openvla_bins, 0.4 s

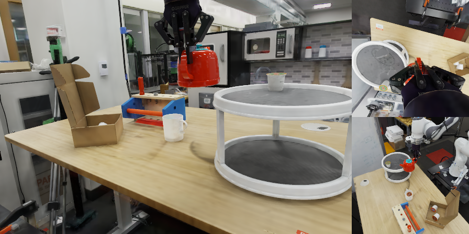R 22 -131 524, 8 96 28, -91 -4 41, 14. Camera 288, -6 -96 -26

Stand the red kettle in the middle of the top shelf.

205 136 100 130 170 140 0
